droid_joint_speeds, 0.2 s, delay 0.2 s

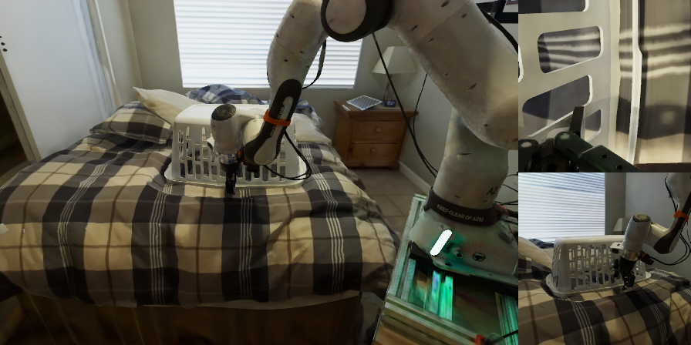R joints 13 44 -11 -108 -44 158 15, 654 -9 67, 23 -38 -90, -47 76 -44, 83. Camera 94 671 566, 49 -74 -46, -83 -56 2

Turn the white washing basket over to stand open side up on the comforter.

[0.36, -0.04, -0.38, -0.06, -0.32, -0.02, 0.44, 0.00]
